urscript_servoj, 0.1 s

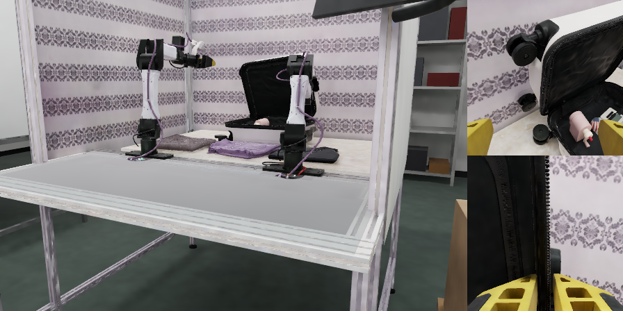R joints 12 123 85 57 7 -12, 610 -187 304, 95 9 31, 5 -99 15, 9. L joints 17 95 91 -8 51 8, 483 290 380, 79 -60 -15, -60 -80 1, 74. Camera -1213 -687 312, 88 44 -20, 45 -89 0
servoj([0.2060, 2.1462, 1.4778, 1.0005, 0.1218, -0.2031]) # right
rq_move(230) # right
servoj([0.2940, 1.6520, 1.5856, -0.1433, 0.8925, 0.1426]) # left
rq_move(51) # left

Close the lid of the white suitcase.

servoj([0.2075, 2.1688, 1.3693, 1.2026, 0.0956, -0.2062]) # right
rq_move(255) # right
servoj([0.2941, 1.6520, 1.5856, -0.1451, 0.8925, 0.1426]) # left
rq_move(52) # left
